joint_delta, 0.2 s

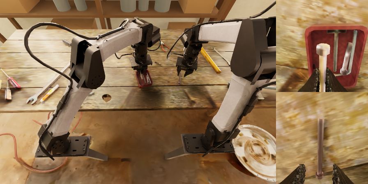R joints 7 113 82 -60 0 25, 358 -263 44, -1 -1 -100, -31 -95 1, 34. L joints -44 144 138 -83 0 -55, 356 -28 67, 2 -1 -100, 18 -98 2, 10. Camera -83 1 556, 54 -2 -84, -2 -100 1

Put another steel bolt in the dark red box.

R500500500500500500501 L492511502506504477490
